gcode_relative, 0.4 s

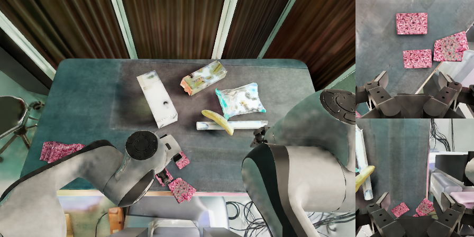R 323 -254 300, -3 2 -100, -100 1 3, 85. L 334 52 139, 3 -1 -100, -83 -56 -2, 85. Camera 206 -25 866, 41 0 -91, 0 -100 -1

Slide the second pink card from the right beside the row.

M2
